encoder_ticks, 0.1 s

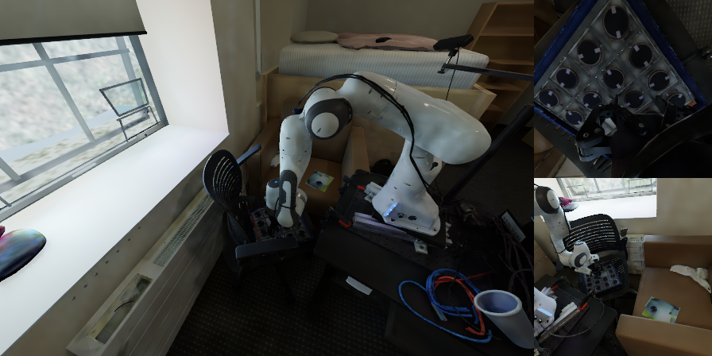R joints 23 71 1 -113 12 183 2, 420 170 -256, -4 -1 -100, -15 99 -1, 80. Camera 117 684 618, 44 -63 -65, -82 -57 0
2310,2861,2065,757,2186,4134,2067,80

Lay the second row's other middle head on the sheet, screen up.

2309,2851,2060,749,2193,4135,2075,80
